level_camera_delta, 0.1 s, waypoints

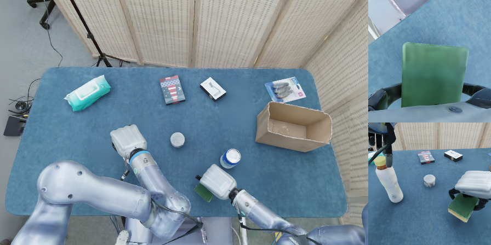R 101 763 54, -9 98 -15, -82 1 57, 57, tips -11 95 115, -24 144 132, -26 82 77, -42 82 68, -57 81 56. L -163 641 165, 0 100 1, -42 -1 91, 80, tips 9 81 127, 23 150 140, 34 78 102, 40 80 69, 56 80 59. Camera 854, 1 93 37, 100 -1 0

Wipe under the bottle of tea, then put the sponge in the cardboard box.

R500499500500500500455t500499501i500500500 L484512488499490500507t500501499i500499500
